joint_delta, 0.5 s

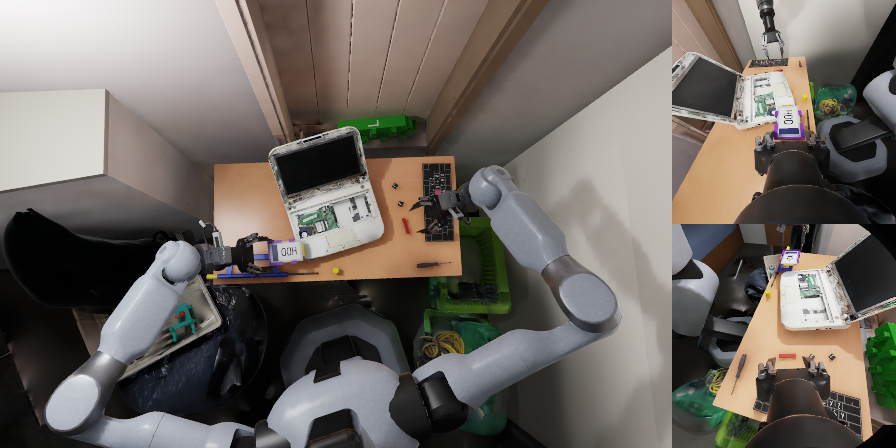R joints -102 -23 42 91 49 9 -63, 394 -355 56, 2 51 -86, 100 -3 0, 65. L joints 136 37 -87 -98 -53 4 49, 429 67 86, -10 -66 -75, -98 21 -6, 72. Camera 284 -81 1363, 13 -4 -99, -31 -95 0

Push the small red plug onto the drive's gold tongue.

R455492509487496519523499 L500500500500500500500459
